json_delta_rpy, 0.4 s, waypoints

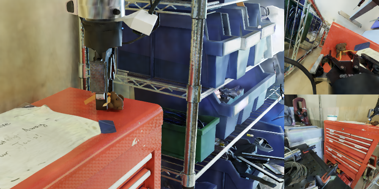R 759 -157 12, 1 0 -100, -51 86 -1, 71. Camera 266 411 281, 55 -77 -32, -82 -58 0

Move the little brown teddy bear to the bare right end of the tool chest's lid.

{"arm": {"position": {"x": -27.5, "y": 5.1, "z": 72.4}, "rotation": {"roll": 0.2, "pitch": 0.5, "yaw": 0.0}, "grip": 1.00}}
